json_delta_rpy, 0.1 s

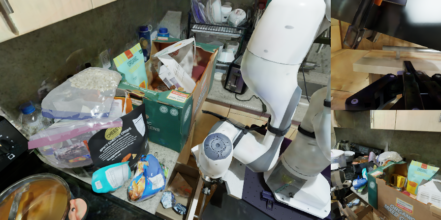R 235 167 22, 0 -22 -98, -23 95 -21, 0. Camera 184 535 727, 43 -60 -68, -81 -58 0

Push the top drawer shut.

{"arm": {"position": {"x": 0.1, "y": 0.1, "z": -2.7}, "rotation": {"roll": 0.0, "pitch": 0.0, "yaw": -0.1}}}
